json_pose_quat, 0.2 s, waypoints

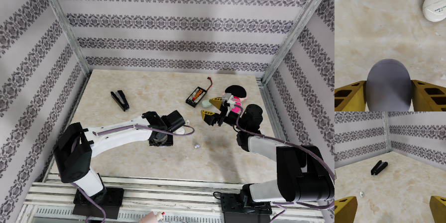R 345 -140 218, 54 84 -4, 84 -54 -9, 74. L 223 54 111, 28 -3 -96, 5 -100 4, 42. Camera -122 17 837, 57 2 -82, 5 -100 1
{"right": {"position": [0.345, -0.140, 0.218], "rotation": [0.361, -0.648, -0.316, -0.592], "gripper": 0.074}, "left": {"position": [0.223, 0.054, 0.111], "rotation": [0.018, 0.989, 0.028, 0.141], "gripper": 0.042}}

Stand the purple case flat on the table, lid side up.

{"right": {"position": [0.347, -0.147, 0.200], "rotation": [0.354, -0.673, -0.298, -0.577]}, "left": {"position": [0.228, 0.047, 0.077], "rotation": [0.020, 0.988, 0.035, 0.152], "gripper": 0.036}}
